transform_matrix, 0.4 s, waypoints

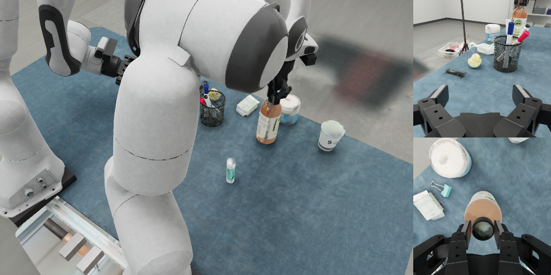R 560 -205 191, 0 0 -100, -59 -81 0, 31. L 462 233 106, 52 -78 -34, -83 -56 0, 85. Camera -171 -520 889, 52 40 -75, 61 -79 0
right matrix: 0.807 -0.591 -0.002 0.560 -0.591 -0.807 0.004 -0.205 -0.004 -0.002 -1.000 0.191; gripper: 0.031
left matrix: 0.192 -0.831 0.523 0.462 -0.281 -0.557 -0.782 0.233 0.940 0.003 -0.341 0.106; gripper: 0.085

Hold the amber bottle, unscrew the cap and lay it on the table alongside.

right matrix: 0.804 -0.595 0.003 0.556 -0.595 -0.804 -0.003 -0.205 0.004 0.000 -1.000 0.210; gripper: 0.000
left matrix: 0.191 -0.831 0.523 0.462 -0.282 -0.557 -0.781 0.233 0.940 0.001 -0.340 0.106
